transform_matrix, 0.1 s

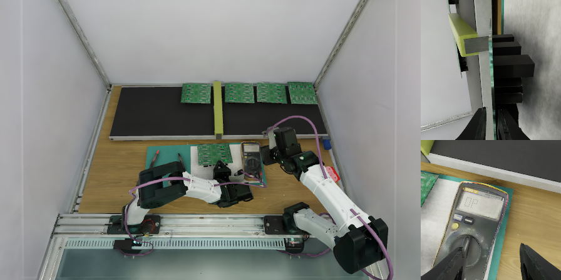R 260 -216 154, 60 17 -78, 28 -96 0, 42. L 235 -31 71, 94 9 -33, -33 0 -94, 8. Camera -164 7 950, 51 0 -86, 0 -100 0
right matrix: 0.751 0.276 0.600 0.260 0.217 -0.961 0.172 -0.216 0.624 0.001 -0.782 0.154; gripper: 0.042
left matrix: 0.087 -0.329 0.940 0.235 -0.996 0.002 0.093 -0.031 -0.033 -0.944 -0.327 0.071; gripper: 0.008

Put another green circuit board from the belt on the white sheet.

right gripper: 0.040
left matrix: 0.088 -0.328 0.940 0.235 -0.996 -0.001 0.093 -0.031 -0.030 -0.945 -0.327 0.071; gripper: 0.047
